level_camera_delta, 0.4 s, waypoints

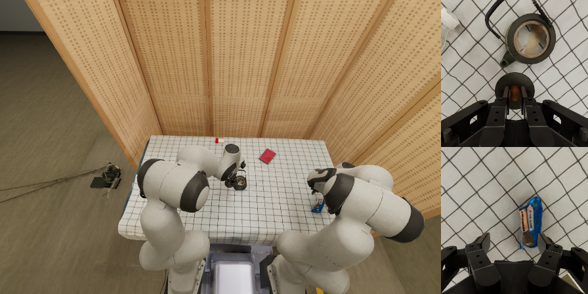R 587 1058 461, 0 100 1, 74 1 -67, 65. L 60 1041 551, 0 100 -1, 73 -1 -69, 14. Camera 1153, 0 79 62, 100 0 0

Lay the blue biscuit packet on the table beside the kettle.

R514508498500500500499 L500499500500500500487
